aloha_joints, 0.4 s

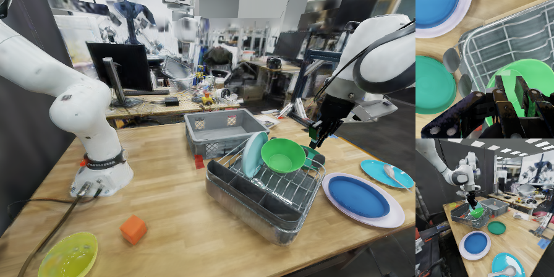R joints 6 10 4 -133 2 146 -2, 526 97 222, 4 2 -100, -18 98 2, 20. Camera 187 577 536, 80 -24 -55, -27 -96 2
[0.107, 0.175, 0.071, -2.315, 0.027, 2.551, -0.034, 0.23]

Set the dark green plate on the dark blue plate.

[-0.004, 0.257, 0.036, -2.236, 0.155, 2.546, -0.147, 0.22]
